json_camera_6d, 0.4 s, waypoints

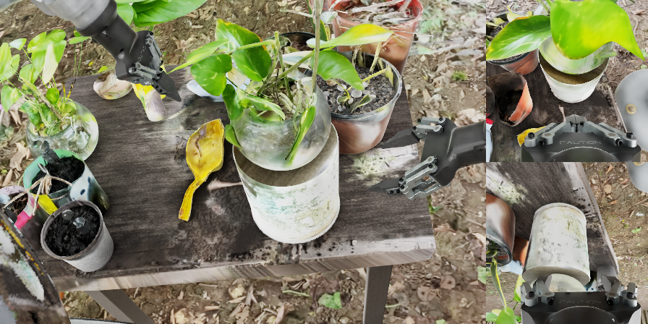R 197 7 710, -60 20 77, -36 79 -49, 76. L -109 -106 813, 54 55 63, -23 82 -52, 0. Camera 867, -17 -58 -80
{"right": {"position": [0.197, 0.007, 0.710], "rotation": [0.713, 0.576, 0.400, -0.365, 0.792, -0.490], "gripper": 0.076}, "left": {"position": [-0.109, -0.106, 0.813], "rotation": [0.807, -0.140, -0.573, -0.229, 0.821, -0.523], "gripper": 0.000}}

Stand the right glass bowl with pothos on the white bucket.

{"done": true}
